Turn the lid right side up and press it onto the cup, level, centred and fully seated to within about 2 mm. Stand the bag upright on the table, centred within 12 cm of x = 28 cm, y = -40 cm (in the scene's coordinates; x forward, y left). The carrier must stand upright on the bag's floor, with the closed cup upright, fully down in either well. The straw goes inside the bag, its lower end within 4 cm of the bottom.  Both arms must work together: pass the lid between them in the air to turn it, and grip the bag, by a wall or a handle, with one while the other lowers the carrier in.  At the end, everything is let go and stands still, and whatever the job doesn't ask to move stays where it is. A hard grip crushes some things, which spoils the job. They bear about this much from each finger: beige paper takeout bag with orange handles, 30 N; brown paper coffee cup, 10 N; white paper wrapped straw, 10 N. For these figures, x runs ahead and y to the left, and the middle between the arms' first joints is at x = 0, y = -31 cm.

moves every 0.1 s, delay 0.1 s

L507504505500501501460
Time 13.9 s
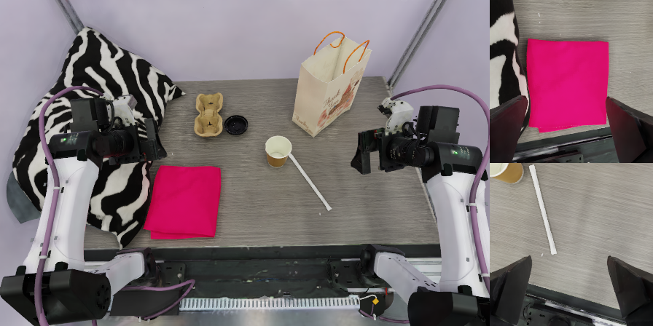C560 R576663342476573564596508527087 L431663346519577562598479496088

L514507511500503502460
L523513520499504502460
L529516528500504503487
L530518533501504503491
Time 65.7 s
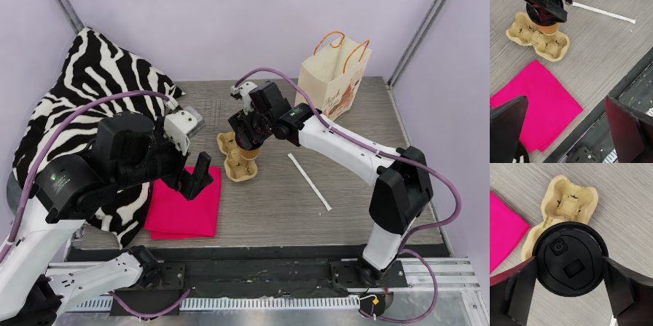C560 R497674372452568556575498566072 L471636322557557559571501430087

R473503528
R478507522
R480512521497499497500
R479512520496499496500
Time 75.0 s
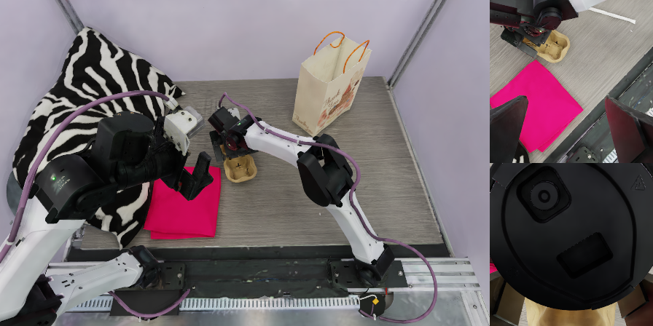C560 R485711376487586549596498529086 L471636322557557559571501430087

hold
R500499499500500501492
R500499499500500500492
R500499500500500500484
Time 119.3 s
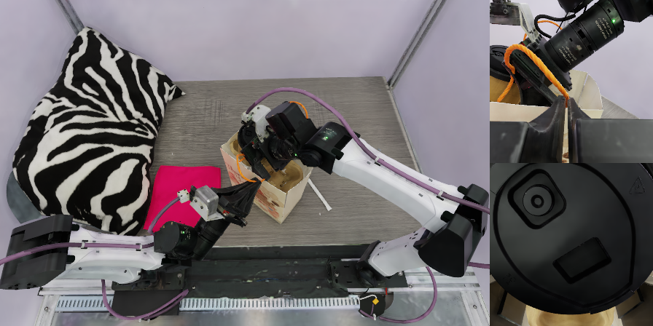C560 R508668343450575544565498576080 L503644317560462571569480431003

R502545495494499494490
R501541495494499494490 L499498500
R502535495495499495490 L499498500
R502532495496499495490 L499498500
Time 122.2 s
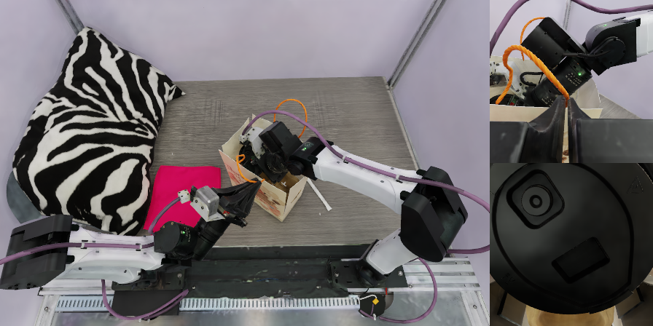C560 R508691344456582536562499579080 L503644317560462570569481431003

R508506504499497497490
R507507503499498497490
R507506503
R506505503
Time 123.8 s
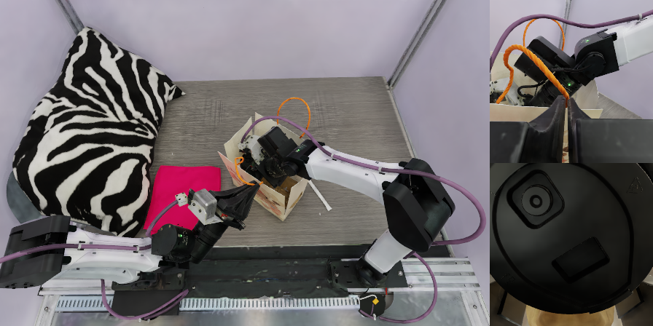C560 R510700343459586529559500581080 L502645315560463571569480431003

R502508506 L496498496
R501507506501501498490 L496498496
R501506506 L496498496
R501507506 L496498496
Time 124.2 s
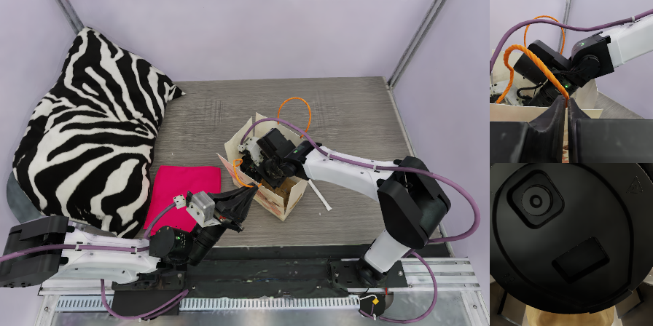C560 R510703343460587528559501581080 L501645314560463571569480431003

R500507506 L496498496
R501506506502501498490 L496497496
R501508505 L497497496
R501509505 L498497497
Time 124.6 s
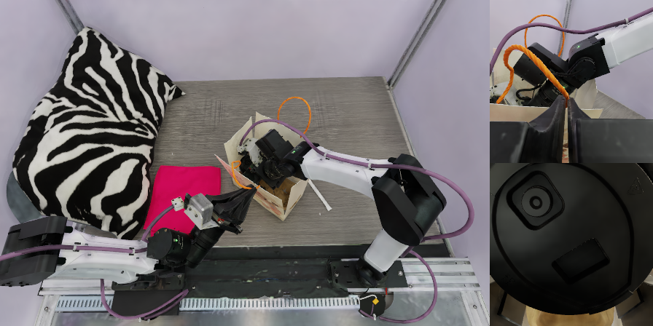C560 R509705344461588528559501581080 L500645313560463571570481431003

R502507504 L498496498
R503506504 L498496498
R503505504 L499496498
R503505504 L499496498
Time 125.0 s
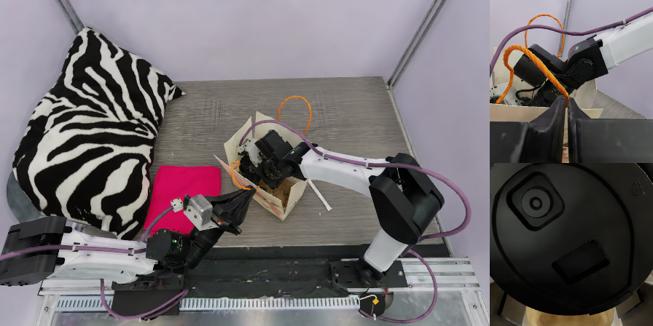C560 R509706344460587528559500581080 L500645313560463571570481431003

R503504503 L499496499
R503504503 L499496499
R503503503 L499496499
R504503503 L500496499
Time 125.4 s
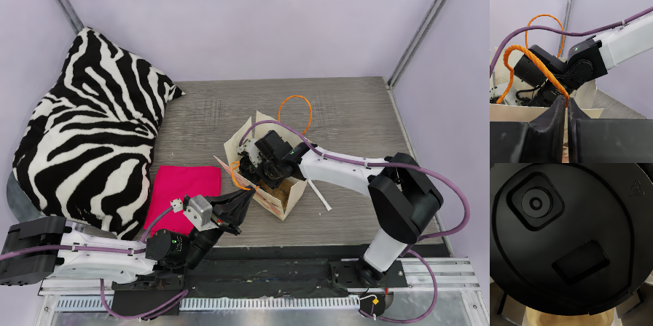C560 R509706344461587528559500581080 L500645313560463571570481431003

R504502502 L500496499
R503501501 L500496499
R503501501 L500496499
R503501500 L500496499
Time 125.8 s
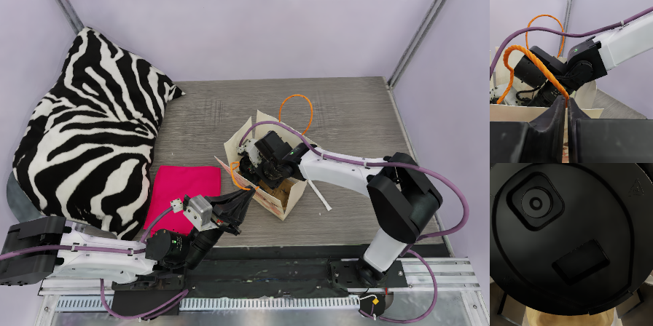C560 R509707345461587529559499581080 L500645312560463571570481431003

R502500500 L500496499
L500497499
L500497499
L500497499
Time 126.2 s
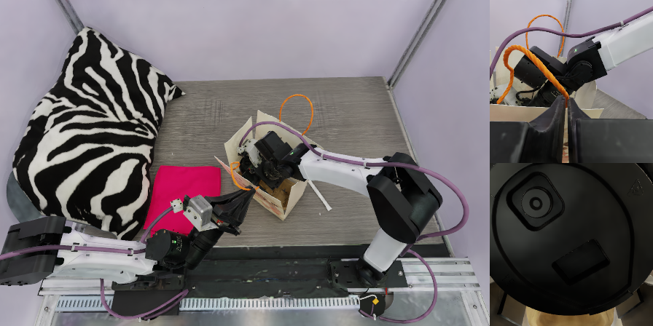C560 R510707345462588530559498581080 L500645312560463571570481431003

L500497500
L500497500
L500497500
L500497500
L500497500
L500497500
L500497500
L500498500
L500498500
L500498500
L500498500
hold
R503499501499502500514
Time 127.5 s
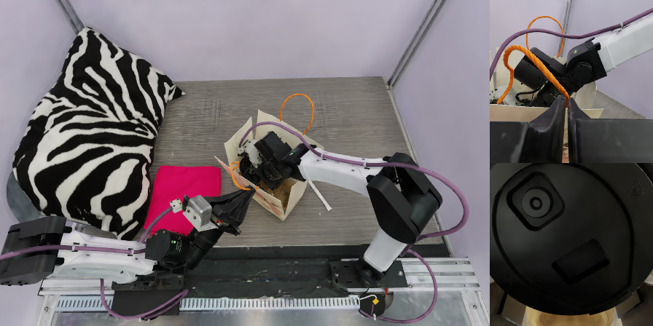C560 R510707345462588529559498581080 L500645312560463571570481431003

R505499502499504500508
R505498501499504500507
R504496501500504501500
R503493500500504501500
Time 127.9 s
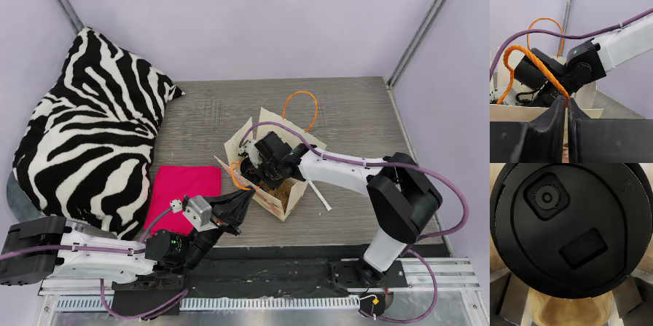C560 R510707344463588529559498581082 L500645312560463571570481431003

R503490500500504501500
R505486498500504501500
R506482497500504501500
R506480496501503501500
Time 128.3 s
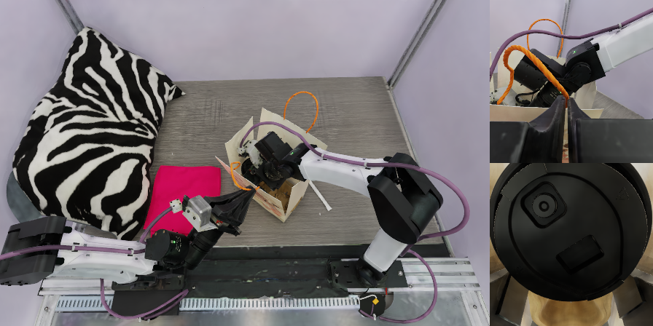C560 R511707344464589529560499580082 L500644312561462570569481430003

R504480496501503502500
R501482498501503503500 L500504501
R499485499501502503500 L500505502499499503500
R497486500501502504500 L500507502499498503500
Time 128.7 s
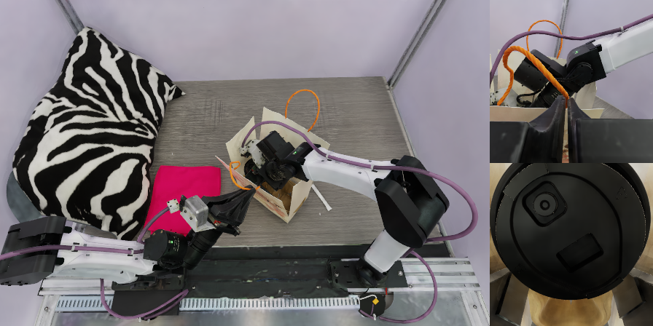C560 R513705343466589529561497580082 L500643311560460569567479429003

R496486500501502504500 L500507503499498504500
R496486500501502504500 L501507502499499503500
R496486500501502504500 L500506503499498503500
R496487501501502504500 L501506502499498503500
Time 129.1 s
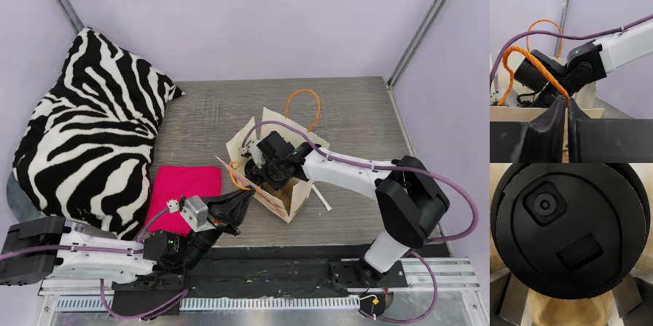C560 R514705342466590529561497579082 L500643311560460569567479429003

R495488501501501505500 L501507502499499504500
R494491502501501504500 L501509502499498504500
R494493502501501504500 L501511503499498505500
R494496502500501503500 L502512502499499505500
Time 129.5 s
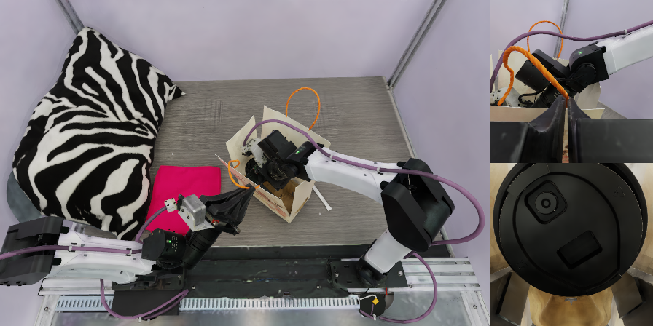C560 R514703342466589530561497579082 L500641311559459569567478429003

R494497502 L502512502500499505500
R495496502 L502511501500499505500
R495497502 L502510501500499505500
R496497502 L501508501500499504500
